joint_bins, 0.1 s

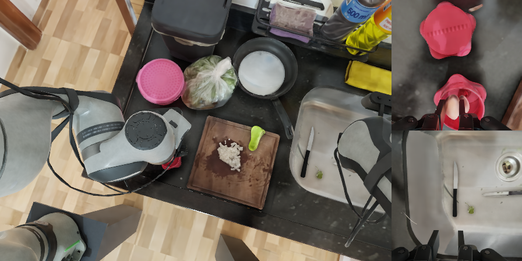R joints 31 1 -43 -145 3 145 -15, 447 -398 132, 0 0 -100, -1 -100 0, 26. L joints 16 11 -47 -156 24 161 -75, 310 72 44, 0 0 -100, 34 -94 0, 20. Camera 251 -38 867, 18 5 -98, 27 -96 0

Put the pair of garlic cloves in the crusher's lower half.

128 128 128 128 128 128 128 76 128 128 128 128 128 128 128 18
